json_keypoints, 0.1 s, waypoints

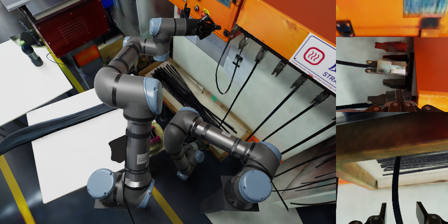R 449 -276 -359, 50 -74 -45, 85 52 7, 44. L 682 -186 522, 18 -97 -14, 3 -13 99, 0. Camera -137 39 1172, 48 1 -88, 2 -100 0
{"right": {"points": [389.9, -186.3, -305.5, 422.2, -292.5, -361.3, 476.6, -258.9, -356.9]}, "left": {"points": [661.2, -68.9, 538.2, 682.6, -187.2, 531.8, 682.1, -184.6, 512.0]}}

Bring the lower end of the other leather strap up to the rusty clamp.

{"right": {"points": [393.1, -191.9, -327.4, 426.1, -302.2, -374.0, 480.4, -269.7, -369.3]}, "left": {"points": [660.7, -69.3, 539.4, 682.3, -187.5, 532.4, 681.8, -184.7, 512.6]}}
